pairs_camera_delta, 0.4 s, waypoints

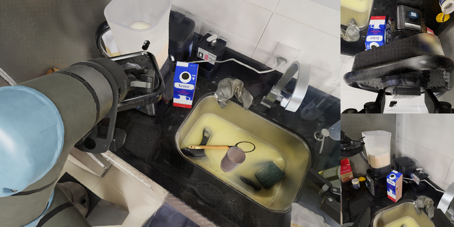R 274 78 380, -45 -56 70, 88 -43 21, 87. L -85 -89 444, 13 -36 93, -99 -15 8, 60. Camera 939, 0 -45 -89

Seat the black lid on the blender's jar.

R: position x=+0 y=+0 z=+0 rotation rx=+0.0 ry=+0.1 rz=+0.0 grip=+1 | L: position x=-2 y=-30 z=-29 rotation rx=+1.7 ry=+8.5 rz=+15.7 grip=-39
